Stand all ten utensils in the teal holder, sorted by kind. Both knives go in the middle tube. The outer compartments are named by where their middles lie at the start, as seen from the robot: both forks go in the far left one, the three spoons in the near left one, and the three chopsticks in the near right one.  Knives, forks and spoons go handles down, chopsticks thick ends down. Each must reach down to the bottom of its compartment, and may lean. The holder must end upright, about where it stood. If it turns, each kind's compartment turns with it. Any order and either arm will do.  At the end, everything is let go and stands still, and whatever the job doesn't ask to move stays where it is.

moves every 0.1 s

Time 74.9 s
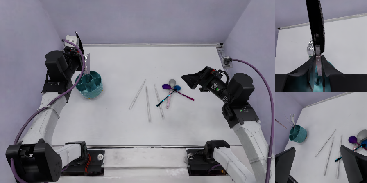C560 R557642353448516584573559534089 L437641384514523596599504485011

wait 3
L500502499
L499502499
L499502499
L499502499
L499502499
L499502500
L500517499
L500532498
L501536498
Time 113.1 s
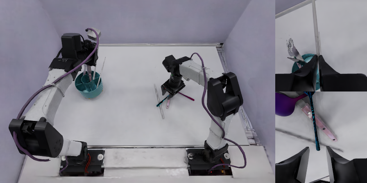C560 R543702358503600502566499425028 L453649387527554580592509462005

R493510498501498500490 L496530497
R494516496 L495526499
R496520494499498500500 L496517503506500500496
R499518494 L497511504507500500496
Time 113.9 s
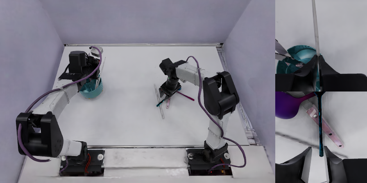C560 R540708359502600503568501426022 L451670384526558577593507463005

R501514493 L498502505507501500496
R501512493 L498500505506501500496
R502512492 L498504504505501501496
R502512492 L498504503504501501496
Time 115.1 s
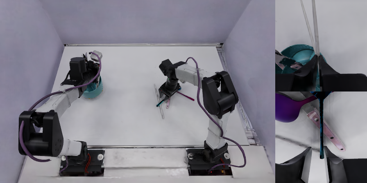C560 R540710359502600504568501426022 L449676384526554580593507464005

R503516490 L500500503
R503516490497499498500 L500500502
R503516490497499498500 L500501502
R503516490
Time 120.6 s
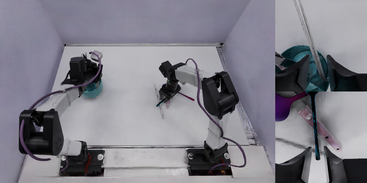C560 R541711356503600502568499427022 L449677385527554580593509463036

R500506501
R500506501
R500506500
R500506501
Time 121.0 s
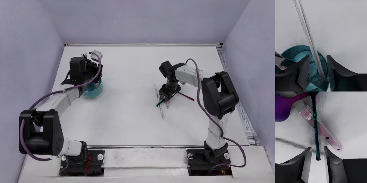C560 R540711357503600502568500427022 L449677385527554580593509463036

R500505501
R500505500
R501505499
R501505499
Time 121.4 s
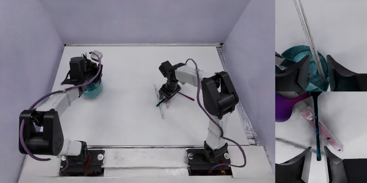C560 R540711357503600503568500427022 L449676385527554580593509463036

R501504499
R501503499
hold
hold
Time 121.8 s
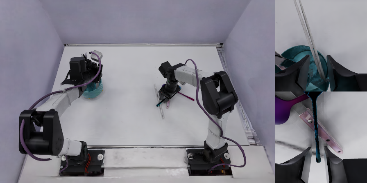C560 R540712357503600502568499427022 L449676385527554580593509463036

hold
R500500500500500500477 L500500500500500500510
R500500500500500500477 L500500500500500500510
R500500500500500501486 L500500500500500500508
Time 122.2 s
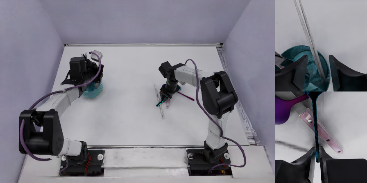C560 R540712357503600502568499427007 L449676385527554580593509463045

R500500500500500501493
R500500500500500500493
R500500500500500500493
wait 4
R499486501502499501493 L500495497
R497472501503498501493 L499491495
R491462503508493502493 L499486492
R484453505514488502493 L499483490501500499500
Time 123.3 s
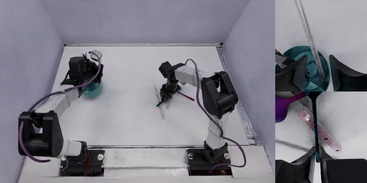C560 R541712356504600501568498427007 L449675385527553580593509463046

R477450510520483504493 L501483488501501499500
R474454512524481504493 L502485487501502498500
R475462514525480505493 L504489485501503497500
R477470514525480504493 L506492484500503496500
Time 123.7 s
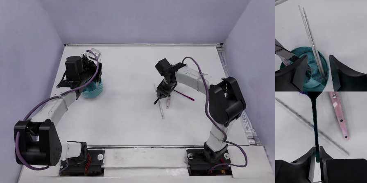C560 R534701357498598520580513442007 L449668382529548583592510462046

R478474514525480503493 L508496482500504496500
R476473516526480504493 L509497483501504495500
R474470517527480505493 L511498483502505494500
R473468518528480506493 L512497484503505493500
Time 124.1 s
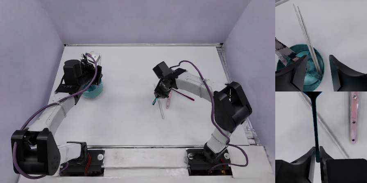C560 R529698358491593535589523461007 L451667377533545583591508459046

R472466520528480506493 L514494487505505492500
R472466520529479506493 L515491488507505492500
R471465520529479506493 L515490489507505491500
R470464519529479507493 L515489489508505491500
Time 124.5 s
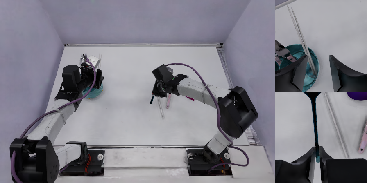C560 R524696360482586548593530481007 L453666374538539584590507456046

R468462519530479507493 L516488489508505491500
R467461519530479508493 L517489489507506491500
R465460519530479508493 L518489489507506491500
R464458518530479509493 L519489489507507491500
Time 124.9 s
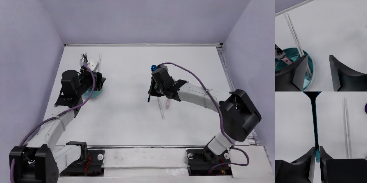C560 R519693362470575559594534504007 L456663371544530585588505453046

R461457518530479510493 L519490488507506491500
R459456515530478510493 L518489487507506492500
R457455515530477511493 L518489487507506492500
R456454514530476511493 L517489488507506492500
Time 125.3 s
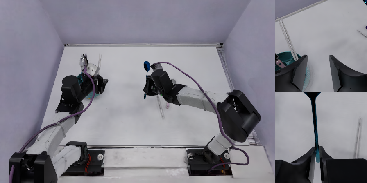C560 R511689366455559567589533531007 L460661366550520584586503448046

R455457513530476511493 L518490488507507491500
R454461511530476510493 L518491489507507491500
R453466509529476509493 L520490491507507491500
R453468508528476509493 L521489493507506492500
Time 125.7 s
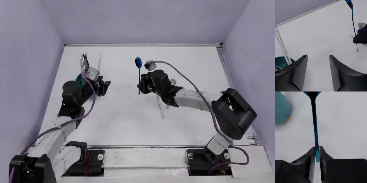C560 R501684369440543567580528553007 L465660364556511582583502444046

R452466507529476509493 L521489498506505493500
R451464507529476510493 L520491502504504493500
R449462507530475510493 L516495508502502495500
R447458507531475511493 L514499512500500496500
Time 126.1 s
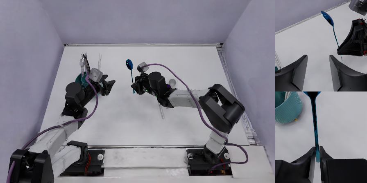C560 R492687371427532560568519571007 L470658363561504579579502439046

R447452509530477512493 L512499514499499497500
R450449507529478513493 L511496516500498497500
R460451504524483512493 L507491515501498497500
R468454502520486511493 L507487517502497497500
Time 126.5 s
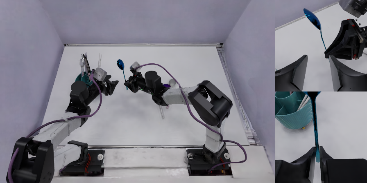C560 R483685373418521553556510583007 L473661365562507578578500438046

R473458501517489510493 L508484518503497497500
R476460501515491509493 L510484519503498497500
R480463501513493509493 L510487518502498497500
R483465500511494508493 L508487517502497497500
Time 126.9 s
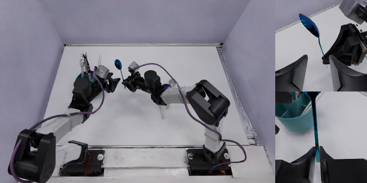C560 R480683374415517550551505586007 L476660369562506578578501438046

R484466500510495508493 L507487516502497497500
R485467500509495508493 L507486516502497497500
R485467500509495508493 L507487516501498497500
R487470500508496507493 L507487514501498497500
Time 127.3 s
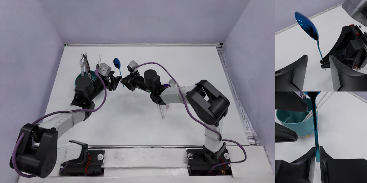C560 R478678374413511548548503588007 L477660372562505579579501438046

R491479500506497505493 L505488511501498497500
R496490500503499502493 L504489509501498497500
R500497500 L503489508501498497500
L503490508501498497500
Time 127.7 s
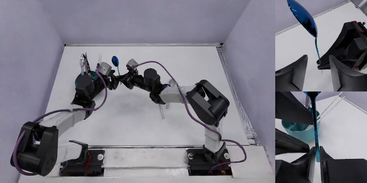C560 R476674374411506546546500589007 L478660372562505579579501438046

L502490508501498497500
L502490507501498497500
L502491506
L501493504
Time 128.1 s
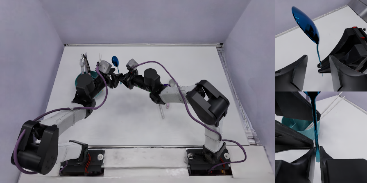C560 R476674374411506546546500589007 L478657374561503579579500439046

L501497502
hold
hold
hold
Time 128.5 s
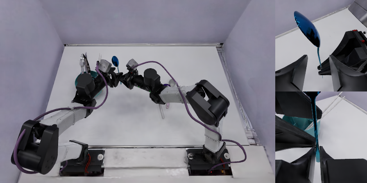C560 R476674374411506546546500589007 L479657374560502580580499440046

hold
hold
hold
hold
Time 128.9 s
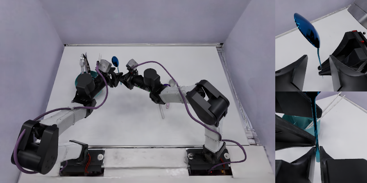C560 R476674374412507546546501589007 L479657374560502580580499440046

hold
hold
hold
L500501499499500501460
L500502499499500501460
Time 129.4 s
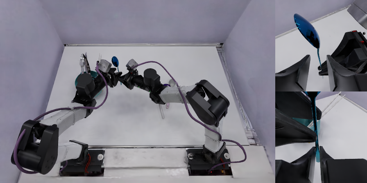C560 R476674374412507546546501589007 L479657374560502580580499440019

L500501500499500501466
L499502500
hold
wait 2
L499502500
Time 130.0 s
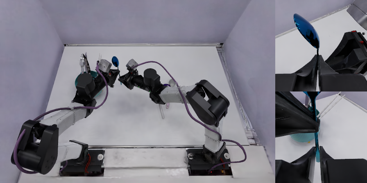C560 R476674374412507546546501589007 L479657374560503580580499440003

hold
hold
hold
hold
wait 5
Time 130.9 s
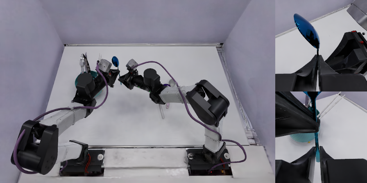C560 R476674374412507546546501589007 L479657374560503580580499440003

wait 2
R500499500500500500529
R500499500500500500529
R500499500500500500526
L500496500
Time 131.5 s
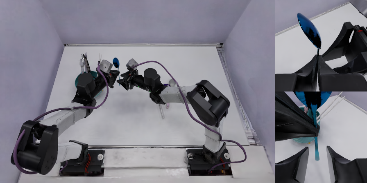C560 R476673374412506546546500589034 L479659374560506579580500439002

R500503500 L500494500502500497499
R500504500 L500494500502500497499
R500504500 L500494500502500497499
R513503494 L491492502500496496499
R526503488 L481490505498492496499
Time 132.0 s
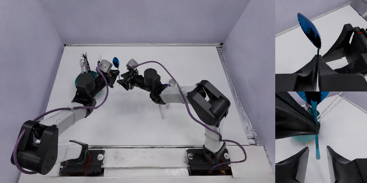C560 R477675372412508546546501589034 L478658374560505580580500440002

R538504485498500497500 L474491504495487495499
R542497489499500496500 L472493502492483494499
R544497497497500492500 L475497499489482494499
R545507500494499487500 L477501498487480494499
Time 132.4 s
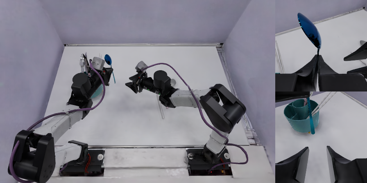C560 R487673369412510547547501588034 L471654375549504587587495451002

R546521499491499481500 L477504498486479494499
R547532497488498478500 L478504498486479494499
R548539494485498475500 L476501499487479494499
R549540493484498474500 L474499499488479494499
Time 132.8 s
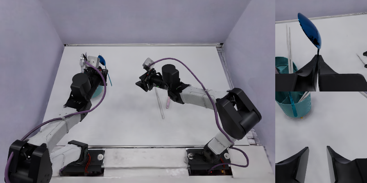C560 R502675370417529547549500587034 L463655374529513595595486473002

R548536493484498474500 L472499499488478494499
R547529495485497475500 L471499498488478493499
R547522496486497476500 L470499498488479493499
R548521495486497477500 L468499498488479493499
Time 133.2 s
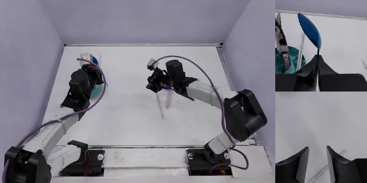C560 R515682369425551543549500587034 L456654374513520597597480491002

R549521493486497477500 L466499498488479494499
R549521492485497476500 L464499498488478494499
R550522493485497476500 L463500497488478494499
R551524494485498475500 L463501497488478494499
